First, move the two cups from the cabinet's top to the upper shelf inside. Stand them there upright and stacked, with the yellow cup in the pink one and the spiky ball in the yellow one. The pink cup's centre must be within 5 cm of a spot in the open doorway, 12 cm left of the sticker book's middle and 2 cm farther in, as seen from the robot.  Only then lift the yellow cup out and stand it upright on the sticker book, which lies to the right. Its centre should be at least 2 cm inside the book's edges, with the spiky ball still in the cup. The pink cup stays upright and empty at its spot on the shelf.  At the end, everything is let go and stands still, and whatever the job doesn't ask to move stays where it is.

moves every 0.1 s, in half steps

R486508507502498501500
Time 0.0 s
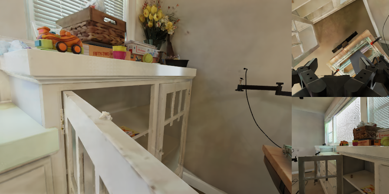C511 R579417353501600501591498542085

R472516513503498503500
R442534526510494507500
R417552537513492510500
R385574553523486517500
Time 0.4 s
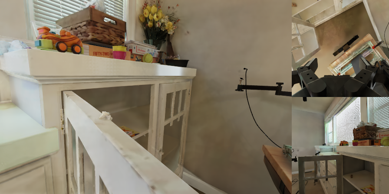C511 R573420356498600505590499544085

R359590563529482524500
R339602574537478530500
R326610577543474535500
R320614580548472540500
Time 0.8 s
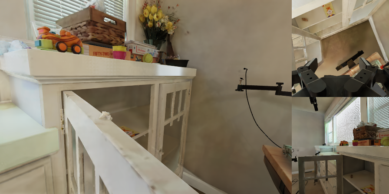C511 R554431365485597518586503551085

R318616581552470541500
R316616581553468542500
R317616579555468543500
R317616579553468542500
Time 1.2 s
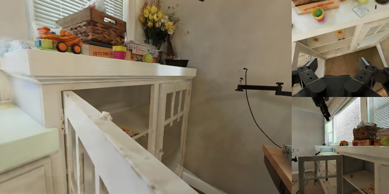C511 R531444376465587536577505563085

R319616578553468542500
R320616576550470540500
R322616577547472537500
R331610572540476532500
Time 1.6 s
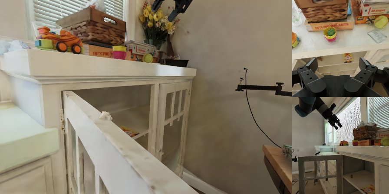C511 R511455385448572546569504572085

R340604570534480527500
R361592559524486520500
R380580551517490512500
R407564539510494507500
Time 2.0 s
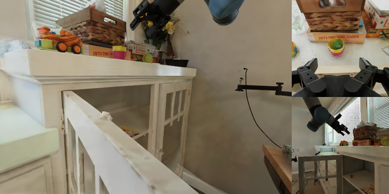C511 R491468394437559551563500578085

R429550529505496502500
R454534519
R473522510
R485514504
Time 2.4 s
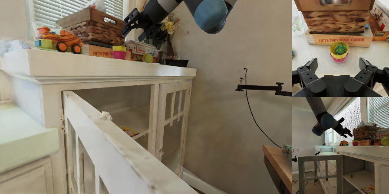C511 R484472397436557551562500578085

R493510501
R498508499
R501508498
R501506498
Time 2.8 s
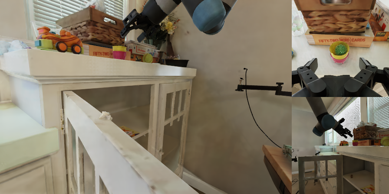C511 R484472397436557551562500578085

R501506498
hold
hold
hold
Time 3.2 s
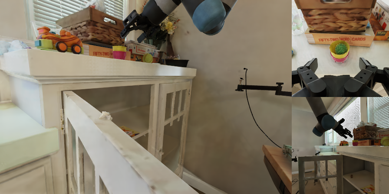C511 R484473397436557551562499579085

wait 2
R492508507
R484518517
R466538531
R451554544
R444560551
